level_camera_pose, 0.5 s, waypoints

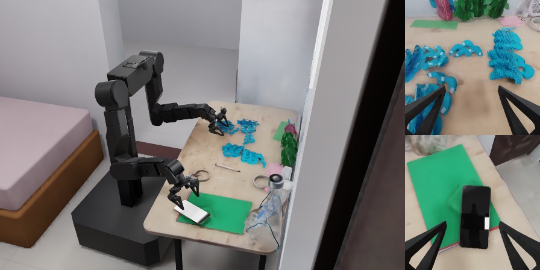R -57 1145 1157, 43 84 -34, -63 2 -77, 99. L 130 1163 1753, 73 63 -27, -34 -1 -94, 99. Camera 1216, 0 56 83, 100 0 0
R486786539543584466437502423099 L533791688573563473466499406099

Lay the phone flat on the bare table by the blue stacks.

R488799536537587467433501426099
